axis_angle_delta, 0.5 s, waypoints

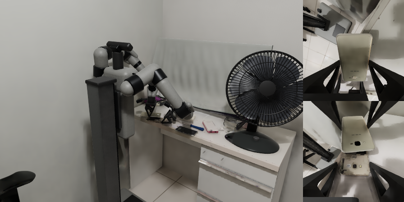R 375 -34 13, -36 73 -58, 90 43 -1, 87. L 333 65 52, -4 5 -100, 86 52 -1, 77. Camera -835 -954 715, 71 61 -34, 65 -76 0

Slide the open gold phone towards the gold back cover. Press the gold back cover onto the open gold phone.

right position: 0.5 -0.2 0.2; rotation: -0.27 -0.68 -0.68 1.3; gripper: 8.7
left position: 0.3 -0.8 -0.5; rotation: 0.04 -0.08 -1.00 3.5; gripper: 6.7
